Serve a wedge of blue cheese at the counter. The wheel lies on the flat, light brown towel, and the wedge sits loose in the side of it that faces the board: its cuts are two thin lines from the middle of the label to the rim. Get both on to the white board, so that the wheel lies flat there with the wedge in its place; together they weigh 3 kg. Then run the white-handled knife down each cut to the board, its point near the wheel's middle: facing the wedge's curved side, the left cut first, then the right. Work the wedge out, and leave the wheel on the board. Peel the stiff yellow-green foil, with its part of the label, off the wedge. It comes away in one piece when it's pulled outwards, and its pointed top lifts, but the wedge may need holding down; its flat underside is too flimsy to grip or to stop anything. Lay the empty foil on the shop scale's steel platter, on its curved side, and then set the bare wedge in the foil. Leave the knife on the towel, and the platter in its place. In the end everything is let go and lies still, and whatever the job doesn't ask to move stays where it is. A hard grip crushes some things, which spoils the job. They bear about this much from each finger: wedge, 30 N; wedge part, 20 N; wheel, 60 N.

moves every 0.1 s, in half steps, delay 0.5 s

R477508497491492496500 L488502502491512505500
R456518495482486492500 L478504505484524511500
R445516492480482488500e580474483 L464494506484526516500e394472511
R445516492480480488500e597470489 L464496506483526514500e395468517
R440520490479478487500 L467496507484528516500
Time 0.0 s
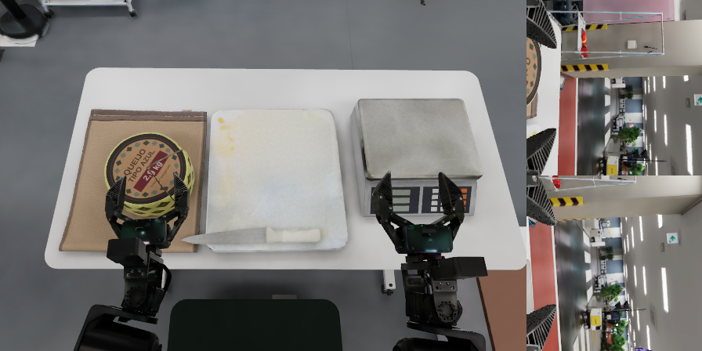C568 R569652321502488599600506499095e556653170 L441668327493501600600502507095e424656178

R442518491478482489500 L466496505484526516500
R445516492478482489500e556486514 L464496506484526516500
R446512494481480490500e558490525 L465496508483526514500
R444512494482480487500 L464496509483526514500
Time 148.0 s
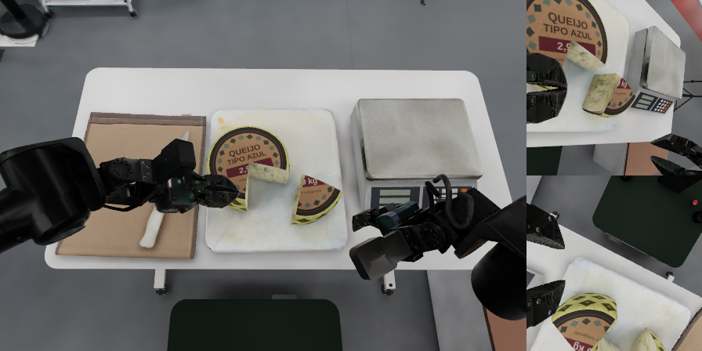C568 R549679287478597509456482588042e623595224 L487677313572568515520500402000e377612253

R515496503 L603514495499510510500e606526551
R508498502 L593524494499508510500e602524539
L562538495498502508500
L532546496498502508500
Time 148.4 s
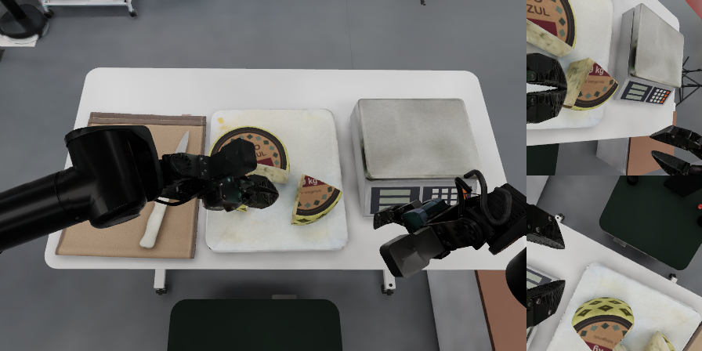C568 R559677288478597509456482588042e624592217 L509677311570571509513501401000e392618267

L512542500498500508500
L510530497498500508500
L506520499
L504514500
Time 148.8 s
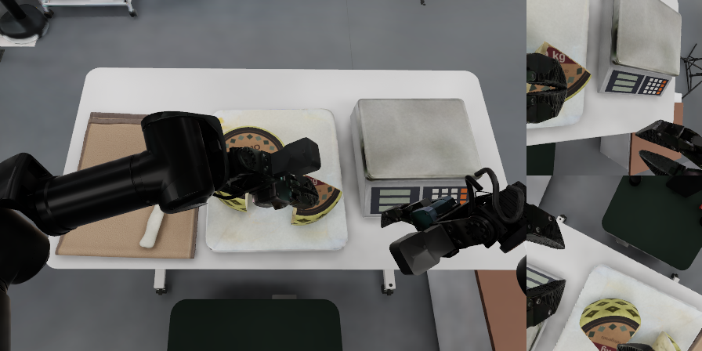C568 R562676288478597509456482588042e625591215 L529680311566575505507501400000e412621277

L500510500
L501506497
L501504497
L499504498
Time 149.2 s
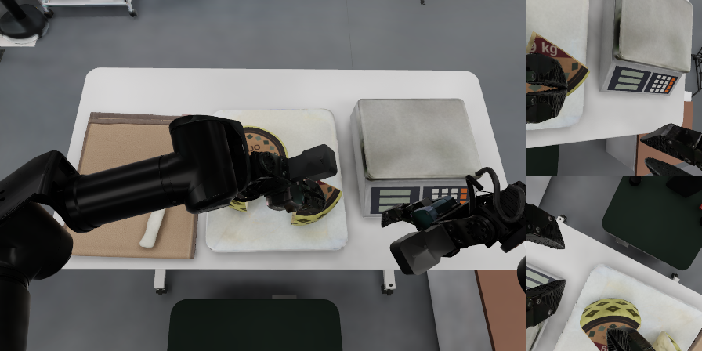C568 R562676289478597509456482588042e625591215 L532686310562578504506500400000e418623279

L499504498
L499504498
L499504498
L501504497
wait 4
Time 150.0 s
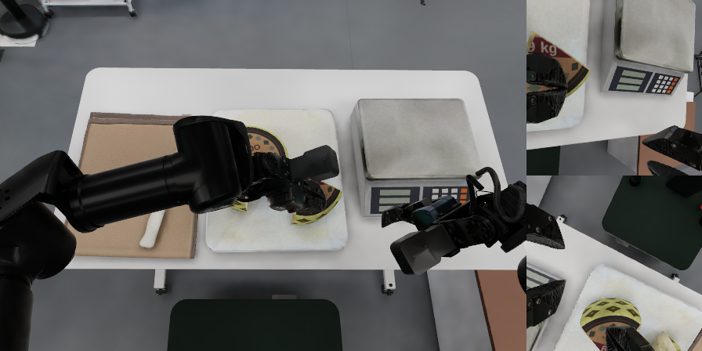C568 R562676289478597509456482588042e625591215 L532687311562579504507500400000e419623279

L502510503
L503522505
L499526498
L493524492
L495518487
L496516481
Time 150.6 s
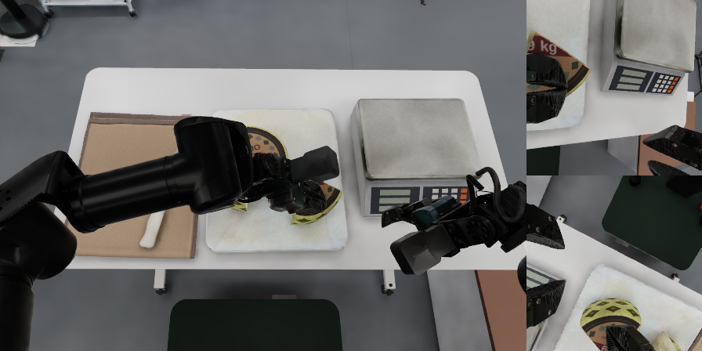C568 R562676289478597509456482588042e625591215 L533688311561579504507500400000e419623279

L500514475
L500514470
L499514473
L497514474495502503500
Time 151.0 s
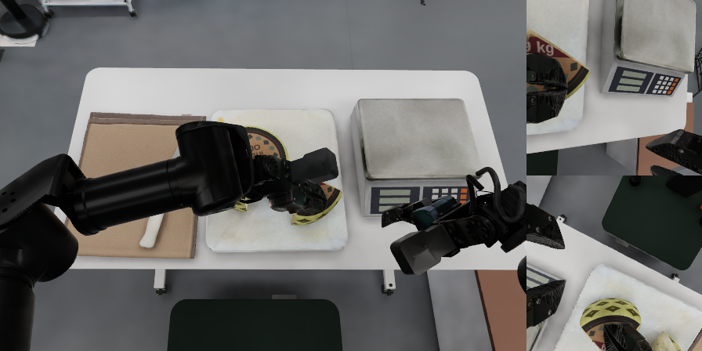C568 R562676289478597509456482588042e625591215 L534690311563578505507501400000e420624279

L498514476
L497514479
L497514479
L497516479
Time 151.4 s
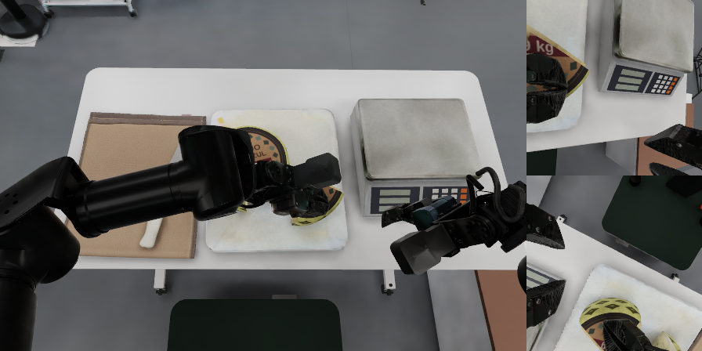C568 R562676289478597509456482588042e625591215 L535690310563578506507502400000e420625278

L497516479
L493514483
L490514490
L489514492
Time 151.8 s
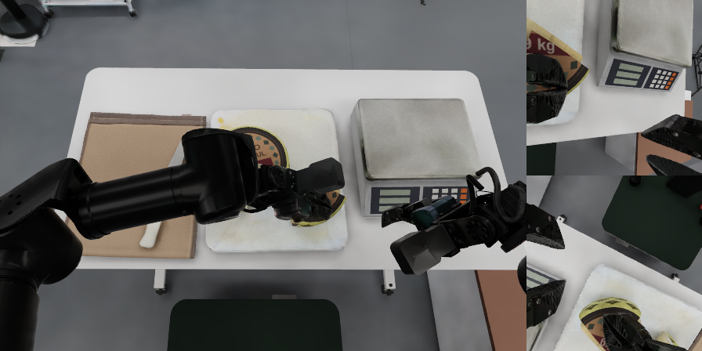C568 R562676289478597509456482588042e625591215 L536690307563578505507501400000e420626278

L490514494
L490514494
L490514494
L490514494
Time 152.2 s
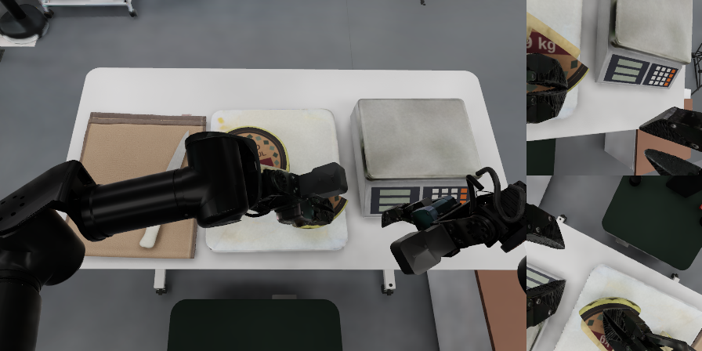C568 R562676289478597509456482588042e625591215 L537690305563578505506501400000e421627278

L490514494
L490514494
L490514494
L490514494
L490514494
L490514494
R511498499 L492514493511498512500
R522496499 L494516494524498519500
R528494501 L499516478527502519500
R528494501 L502516471529502518500
R516498500 L507518459527502519500
R507500501 L511520455527502519500
L511522455516504512500
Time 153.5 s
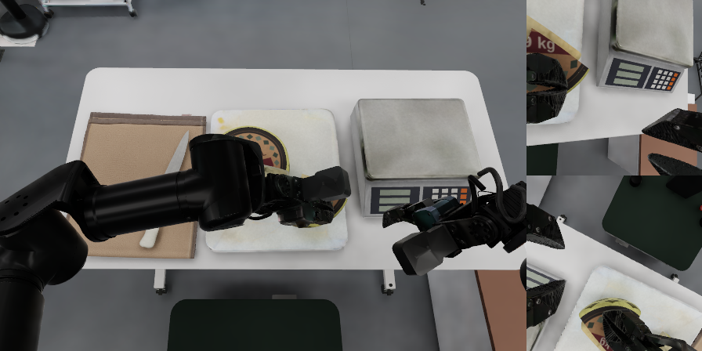C568 R563676288478597509456482588042e625591214 L537690306560579511508508401000e423627278

L512522459504504507500e527504499
L506514478503500505500e519492505
L503506494
L503504494
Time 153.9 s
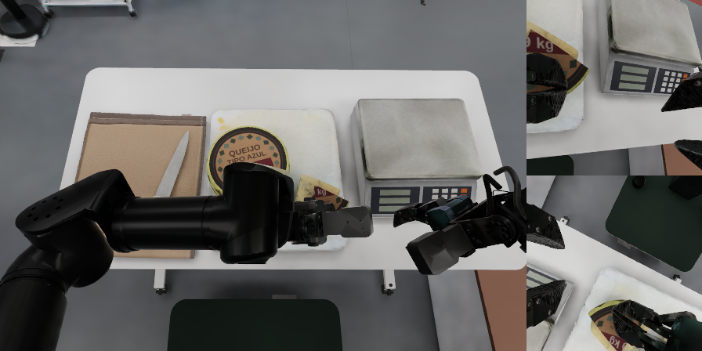C568 R567675288478597509456482588042e625589211 L539691303549582530506532405000e431630277

L505506493
L507508487e506484510
L507508487e505478513
L505506497
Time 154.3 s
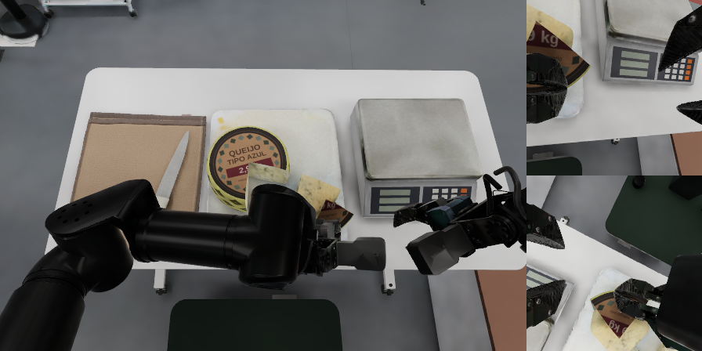C568 R567675288478597509456482588042e625589211 L541695296546582534503536407000e438632276

L503504496
hold
Le499488507
Le499488507
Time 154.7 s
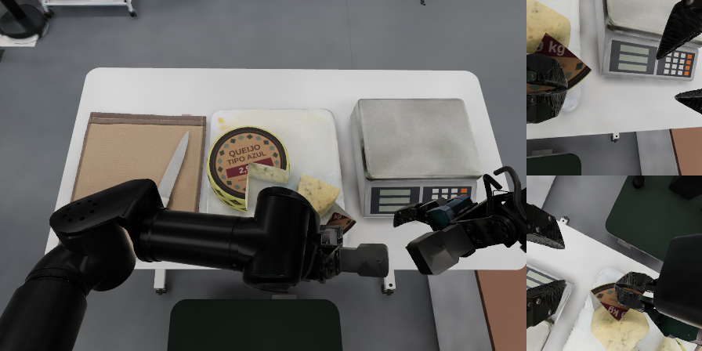C568 R567675288478597509456482588042e625589211 L542696293545583533503536407000e439632277

L499498507
hold
hold
hold
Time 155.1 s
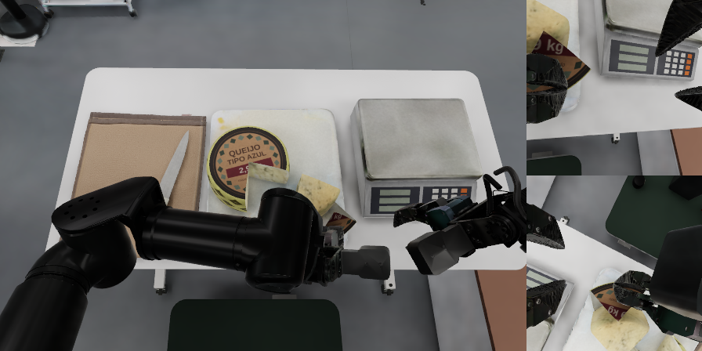C568 R567675288478597509456482588042e625589211 L542697293545583534503536407000e440630277

hold
hold
hold
hold
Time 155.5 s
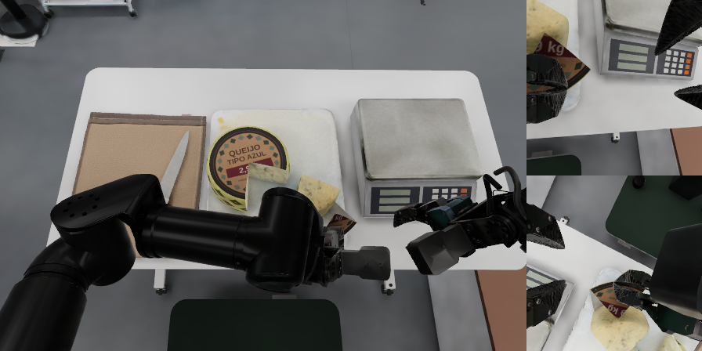C568 R567675288478597509456482588042e625589211 L542697293545582534503537407000e440629278

L508506489496500497500
L516512480490500494500
L518524467484500493500
L515530466484500493500
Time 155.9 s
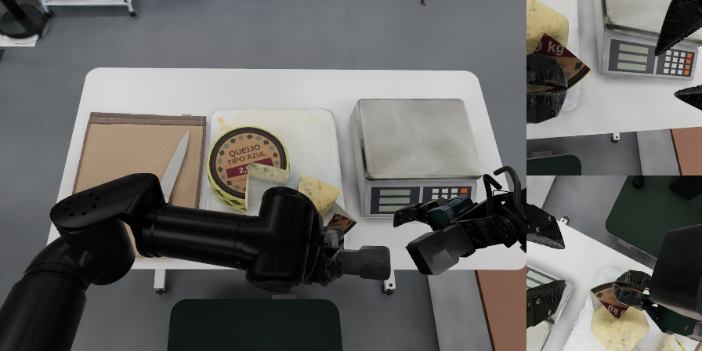C568 R567675288478597509456482588042e625589211 L542697293545582534503537407000e440629278

L514538467483500491500e489512492
L511538471483500491500
L506532478483500494500
L507524480483500494500
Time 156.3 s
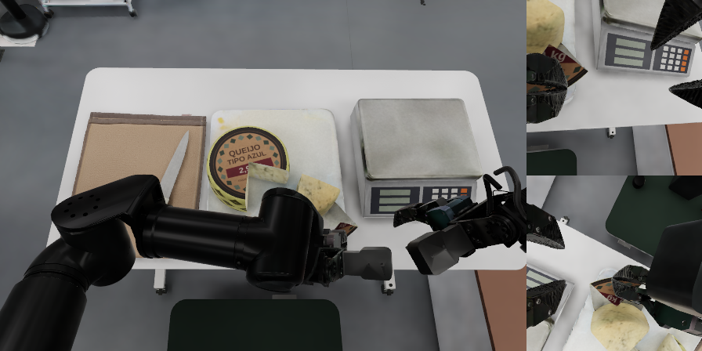C568 R567675288478597509456482588042e625589211 L545698290548583530504532405000e440630278

L482492487490496490500
L452468488494494490500
L447454486494496490500
L449458503496496489500
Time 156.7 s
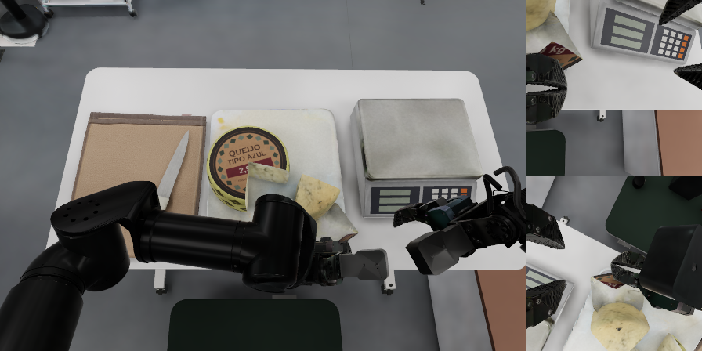C568 R567675288478597509456482588042e625589211 L548705284553582520505520402000e437632276

L445464521497496490500
L443470529499496494500
L444468536499498494500
L444470536499498494500
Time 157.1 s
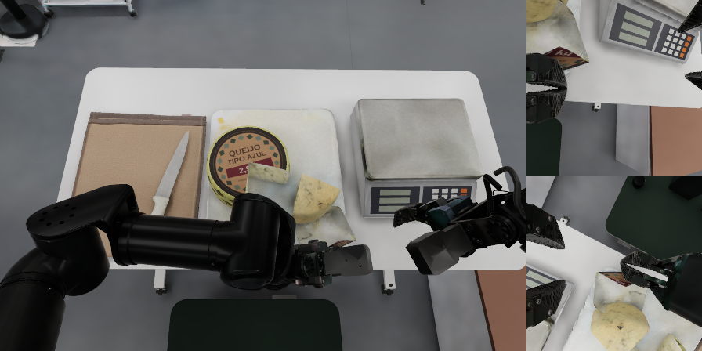C568 R567675288478597509456482588042e625589211 L542703281558580515509512401000e427633275

L441470542501496493500e432480476
L465480524e460494481
R480504502496498497500 L466482521498498497500
R462508505491498496500 L455478523497498495500
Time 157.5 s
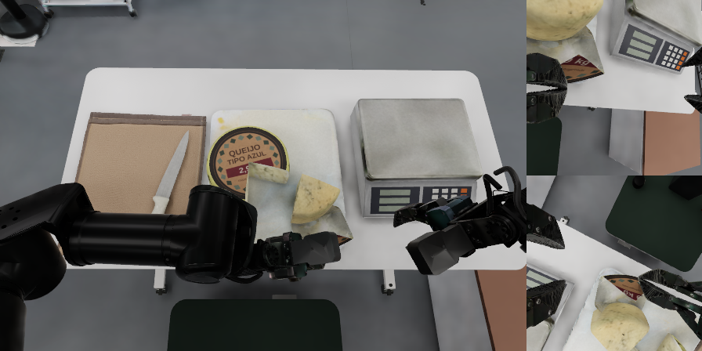C568 R567675288478597509456482588042e625589211 L531696285562577514512508401000e413629273

R448508509491496496500 L439472543501496493500
R466504505495496498500 L464482525
R466504505495496498500 L463482523501498497500
R460506506493498495500 L456476524497498495500
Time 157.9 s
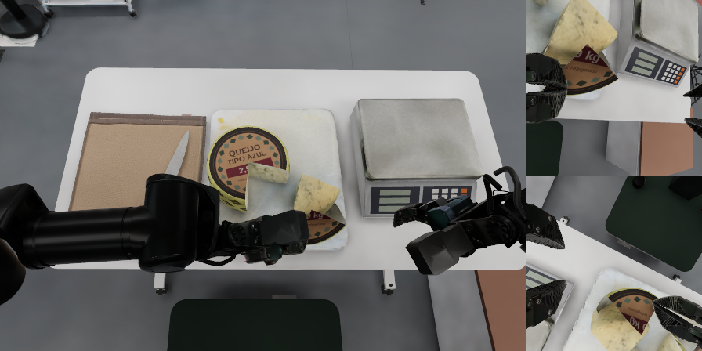C568 R567675288479597508457483588042e625590212 L521692291565575514514507401000e401625270

R448506509493498495500 L441472542500496496500
R466504505495498498500 L465482527
R468504504495496498500 L463482528501498497500
R463508507493498495500 L452478529497498495500
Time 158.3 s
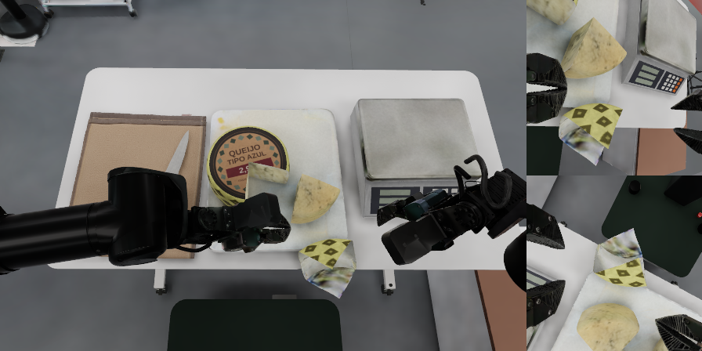C568 R560677289481598503455489589042e624593222 L512688296567573514516505401000e392621266

R452508508493496495500 L441478542500494496500
R468504504494498497500 L463484528
R486502503 L471486521501498497500
L472484520
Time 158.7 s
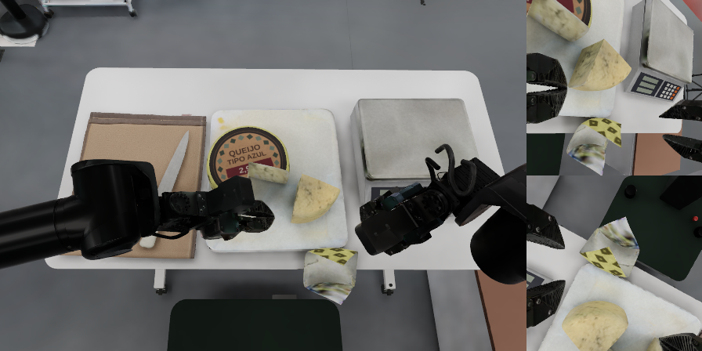C568 R553678291484599498454495589042e621597232 L503684301569571514517503401000e384616261

L470488524499498498500
L478488517e489502485
L481492515501498497500e492504486
L484496509
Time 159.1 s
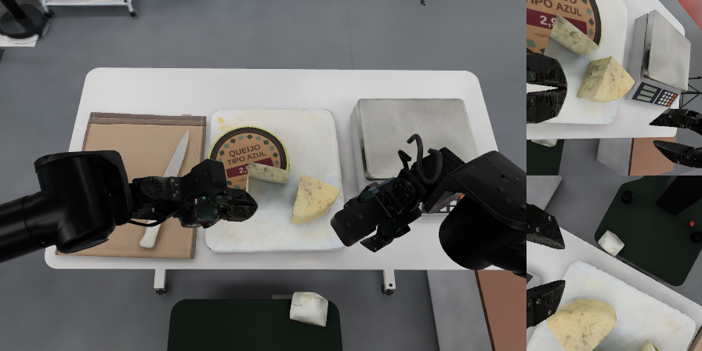C568 R546679292487599493453500588042e617600241 L495680307571569515519501402000e379613257

L485498506
L488496507
L487494510499498498500
L488492511
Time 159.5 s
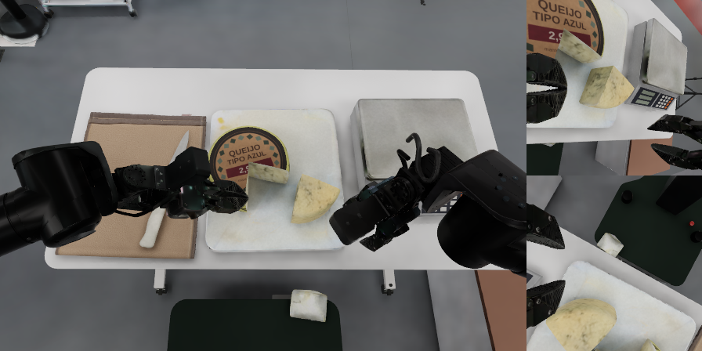C568 R546679292487599493453500588042e617600241 L490678310572568515519501402000e377611254

L492496507
hold
hold
hold
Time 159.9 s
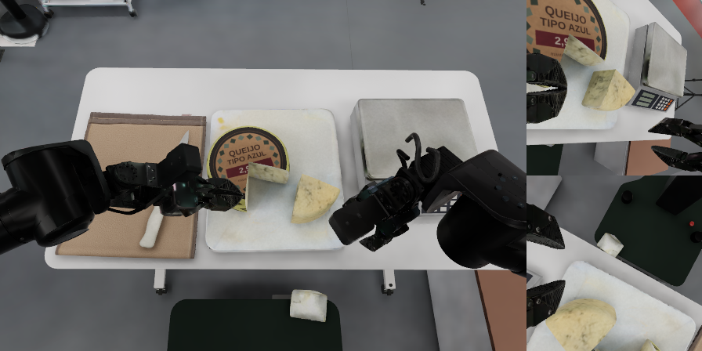C568 R546679292487599493453500588042e617600241 L487677311572567515520500402000e376611252

R504522479500508500500
R507544459500516500500
R510556444498518501500
R507538459498512501500
R507538459497514499500
R507546455500518500500
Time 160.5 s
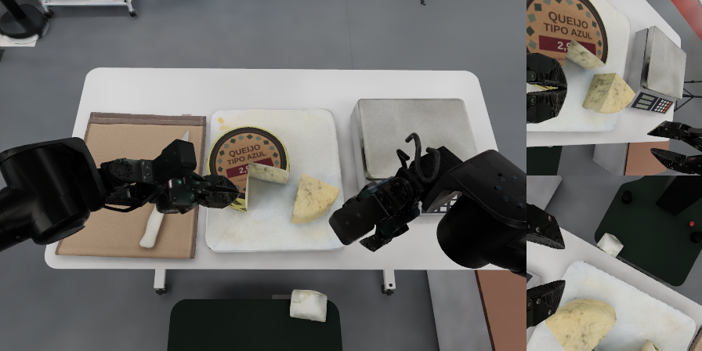C568 R546680292486599493454500589042e617600241 L486677313573567515521500402000e375610252

R508554441497518499500
R506538458497512499500
R503540460498512501500
R504550459500518500500
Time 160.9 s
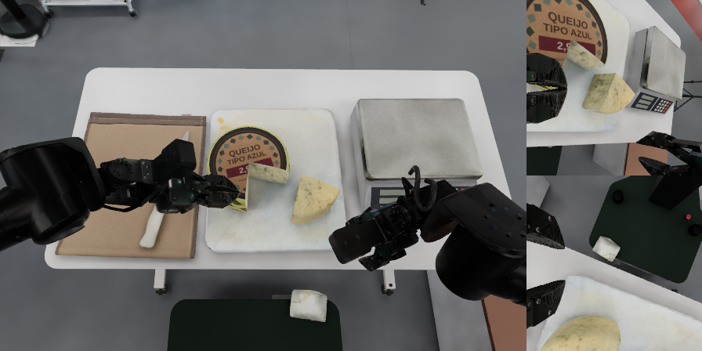C568 R547688284486599495464500593042e619602236 L486677313573567515521500402000e375610252

R507560443497520499500
R504540461498512501500
R500542463497512499494
R500554468500518500494
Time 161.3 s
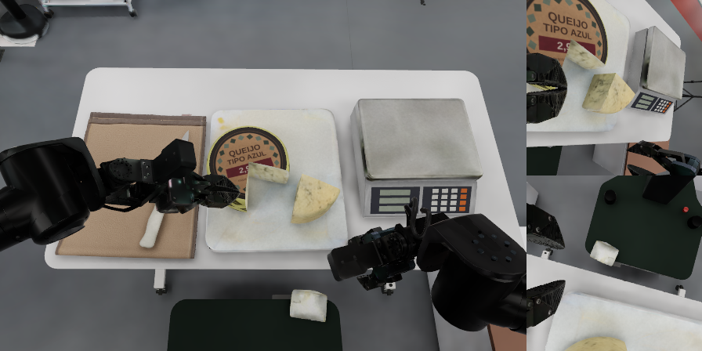C568 R549697276485599497475500597042e620604233 L486677313573567515521500402000e375610252

R495564455497518502495e492538486
R501542469497512499500e495530487
R497546470499512498493
R494558473502514499494
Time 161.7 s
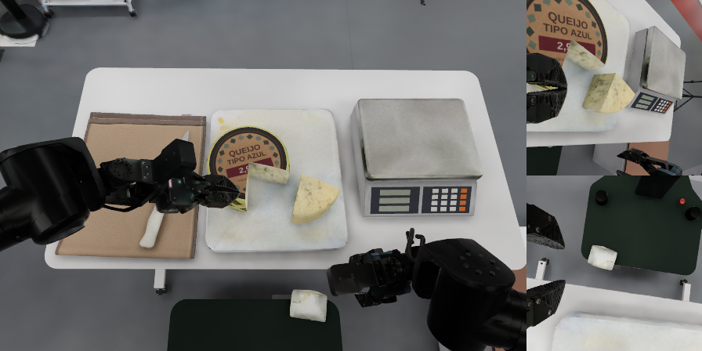C568 R550707269485599499487500599042e620607230 L486677313573567515521500402000e375610252

R494568460500514500495
R497544474500510500500
R495546475499506498500
R495558482503506498500
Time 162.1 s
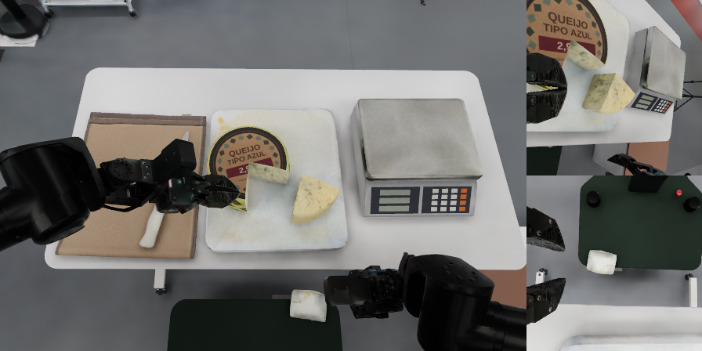C568 R550717263485599500498500600036e619612229 L486677313573567515521500402000e375610252

R492570470503508498500
R495548475
R492548477501502497500
R492560482505502497500
